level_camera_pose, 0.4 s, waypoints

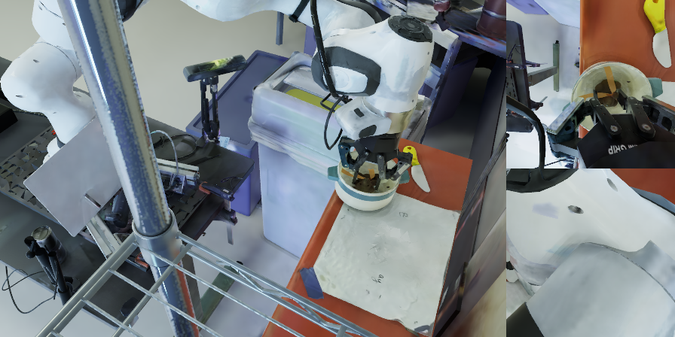R 231 665 589, 0 100 0, 93 0 -37, 39. Camera 696, 0 73 68, 100 0 0
R558666397500600500593500463039

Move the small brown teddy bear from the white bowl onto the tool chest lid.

R555646389501600500593499463000
